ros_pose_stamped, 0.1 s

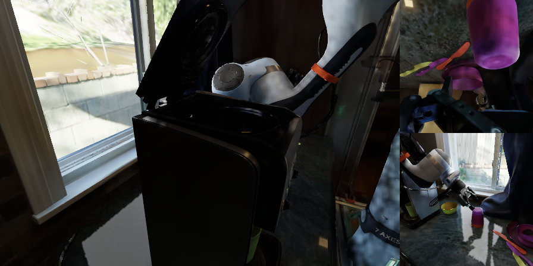R 429 -159 132, 10 -70 -71, 99 13 1, 88. Camera 240 538 446, 41 -83 -39, -90 -44 0
pose: {position: {x: 0.4290, y: -0.1586, z: 0.1324}, orientation: {x: 0.613, y: 0.693, z: -0.248, w: 0.289}}
gripper: {position: 0.0884}

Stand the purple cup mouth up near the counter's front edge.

pose: {position: {x: 0.4388, y: -0.1502, z: 0.1279}, orientation: {x: 0.606, y: 0.686, z: -0.266, w: 0.303}}
gripper: {position: 0.0880}
